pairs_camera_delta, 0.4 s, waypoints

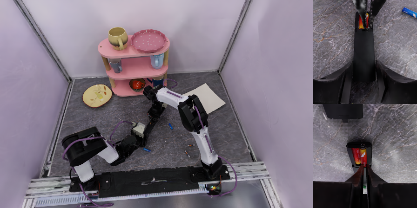R -20 110 1016, -3 61 79, 85 43 -30, 3. L -70 175 976, 47 -49 73, 87 40 -29, 38. Camera 925, -1 -57 -82

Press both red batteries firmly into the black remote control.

R: position x=+4 y=-1 z=+11 rotation rx=-0.5 ry=+0.2 rz=-0.7 grip=+1 | L: position x=+1 y=+2 z=+2 rotation rx=-0.9 ry=-0.4 rz=+1.2 grip=-38
